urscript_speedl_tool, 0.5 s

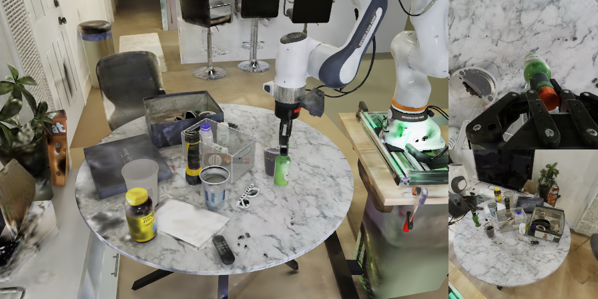R 189 595 931, 2 100 0, -25 0 -97, 25. Camera 797, 0 54 84, 100 0 0

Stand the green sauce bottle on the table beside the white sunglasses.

speedl(in_tool([0.000, 0.000, 0.066, 0.00, 0.00, 0.01]), a=5)
rq_move(255)
